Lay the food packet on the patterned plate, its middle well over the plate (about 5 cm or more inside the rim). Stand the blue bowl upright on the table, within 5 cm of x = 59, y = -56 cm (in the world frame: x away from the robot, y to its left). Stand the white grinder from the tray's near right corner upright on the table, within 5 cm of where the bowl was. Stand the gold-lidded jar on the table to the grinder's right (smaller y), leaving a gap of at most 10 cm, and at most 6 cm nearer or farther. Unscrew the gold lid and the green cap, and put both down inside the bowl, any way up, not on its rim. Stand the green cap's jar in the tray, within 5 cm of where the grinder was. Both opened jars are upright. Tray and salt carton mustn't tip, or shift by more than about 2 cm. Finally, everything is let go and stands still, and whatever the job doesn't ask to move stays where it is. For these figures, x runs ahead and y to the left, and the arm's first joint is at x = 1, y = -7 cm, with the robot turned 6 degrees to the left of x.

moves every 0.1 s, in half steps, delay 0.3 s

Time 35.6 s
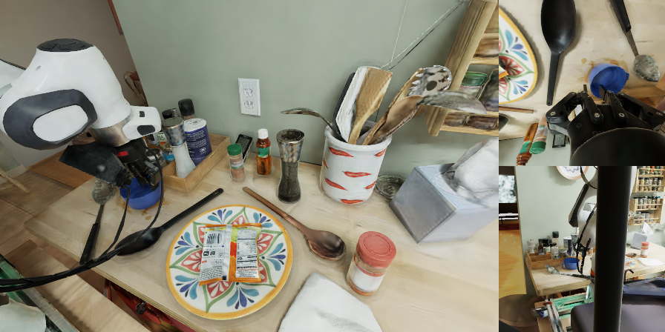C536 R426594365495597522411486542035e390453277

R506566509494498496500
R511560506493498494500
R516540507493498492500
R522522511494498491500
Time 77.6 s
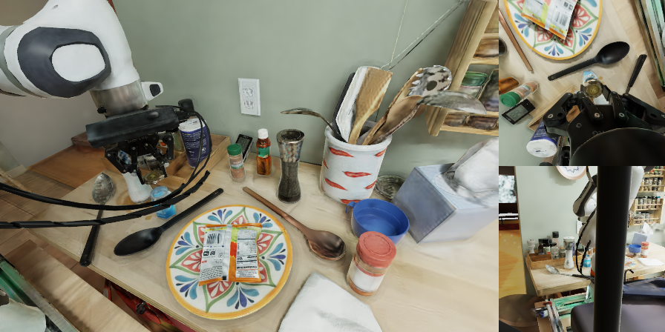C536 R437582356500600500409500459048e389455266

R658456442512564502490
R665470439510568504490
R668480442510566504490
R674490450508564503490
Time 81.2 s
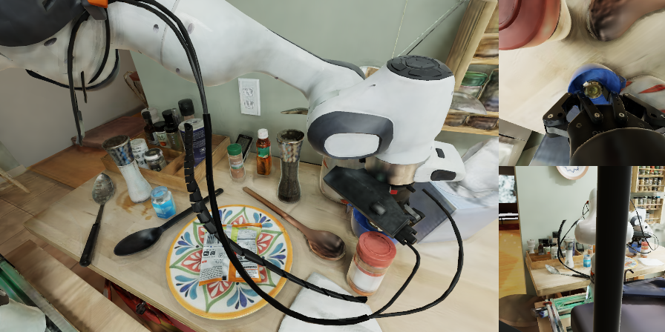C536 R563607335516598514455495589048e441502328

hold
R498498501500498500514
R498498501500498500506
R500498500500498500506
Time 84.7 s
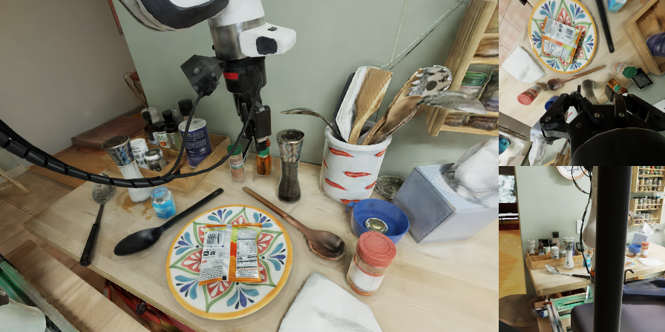C536 R496563359506600504466498594061e396455300

R475568598486514501500
R493570559485512500500
R509550522489510500500
R512526504494510500500
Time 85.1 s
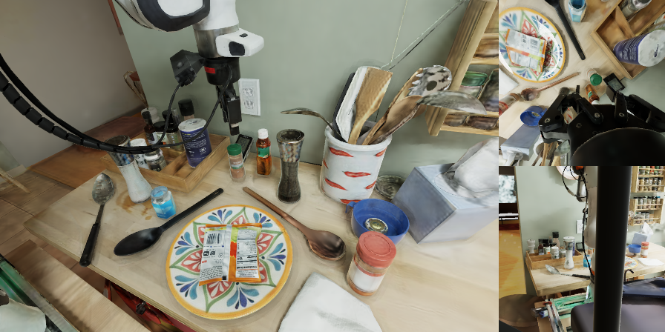C536 R482567384500600505470495595066e392458313

R509508501498508501500
R503498501501506502500
R497498503
R495500504
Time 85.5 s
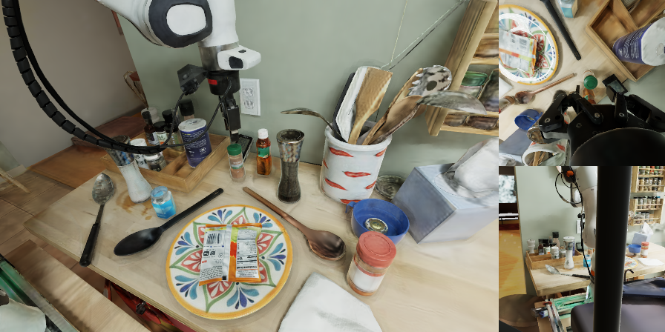C536 R482575388501600500472500596066e390463325

R495502504
R496502501
hold
hold
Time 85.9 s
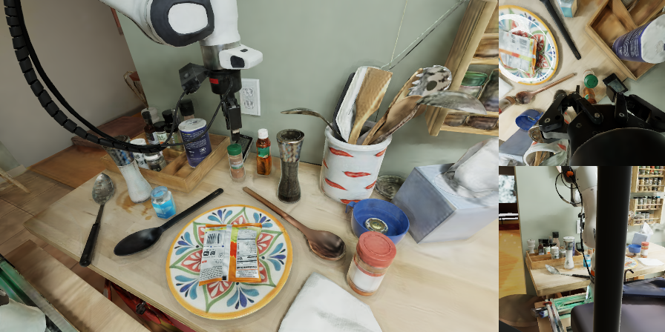C536 R482574388500600500473500596066e391463325

hold
hold
hold
hold
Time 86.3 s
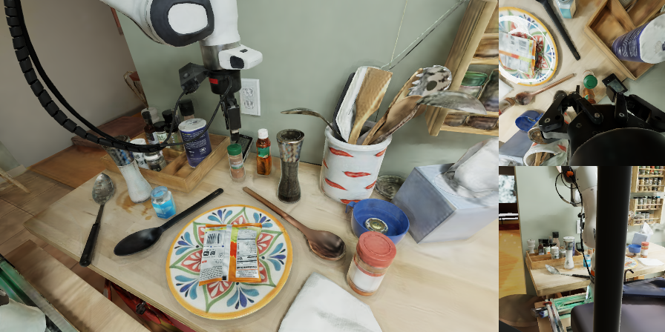C536 R482574389500600500474499597066e391463325

hold
R500520500
R500540500
R500558500
R504570499
R507566497
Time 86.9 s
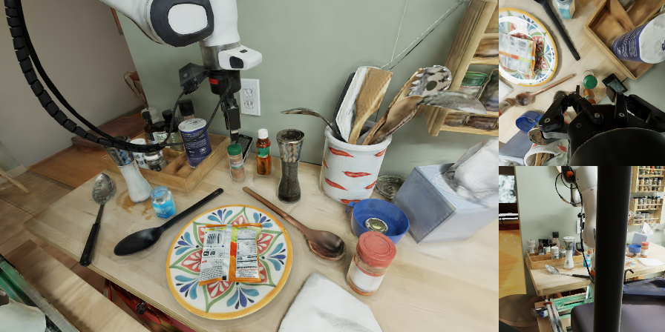C536 R482575389499600500475499597066e391464326

R509558496500496496500
R511538496500496496500
R510520498502494495500
R510508498503494497500
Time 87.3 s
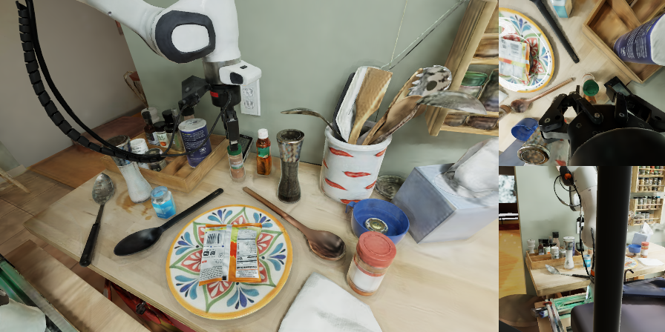C536 R480583389498600499477501597066e391466330

R509502501505494496500
R506500500506494498500
R506502500506494498500
R504502499504494499500
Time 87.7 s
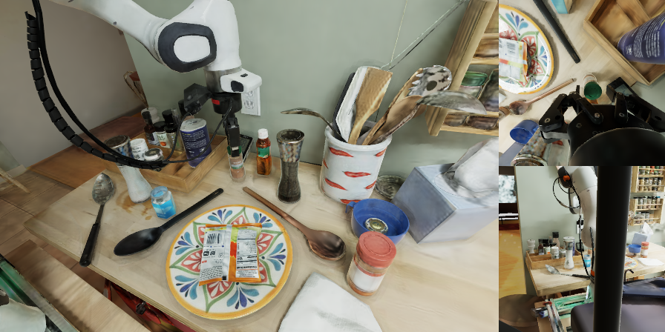C536 R481587389499600498477502597066e391468332

hold
hold
hold
R496498501
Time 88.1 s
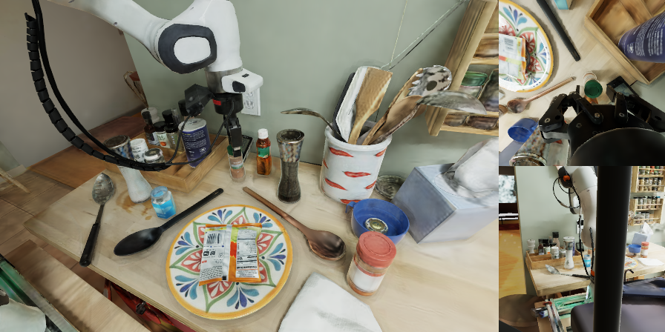C536 R482587389500600499475501597066e391468332

R496496501
R498496501
R497496499
hold
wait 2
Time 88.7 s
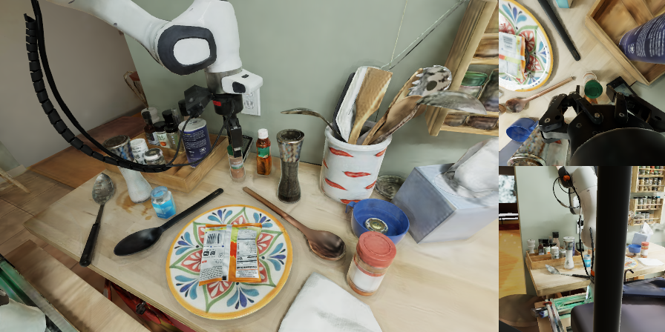C536 R482587389501600500474501597066e391468332

hold
hold
hold
R502500499500500500460
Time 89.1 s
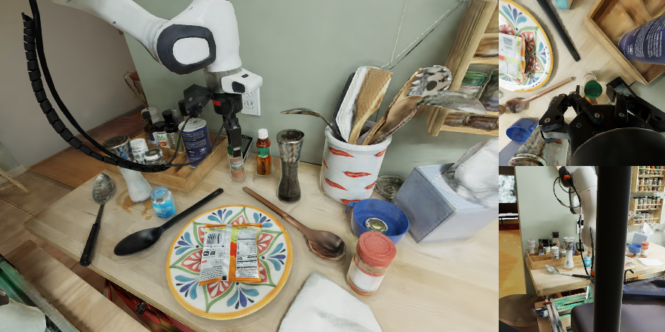C536 R482587389500600500475500597066e391467331

R502500499500500500460
R502500499500500500460
R500500500500500500460
R500500500500500500460
R500502500500500500460
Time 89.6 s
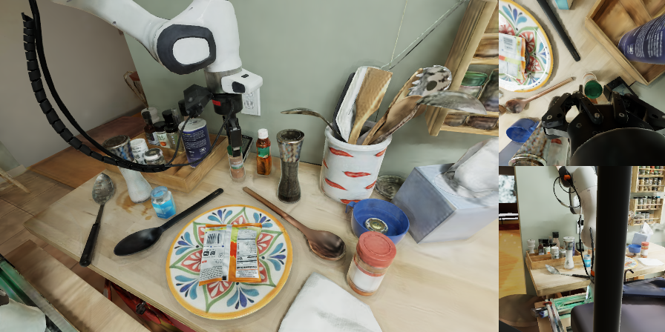C536 R482587389500600500475500597054e391467331

R500502500500500500460
R500502500500500500460
hold
hold
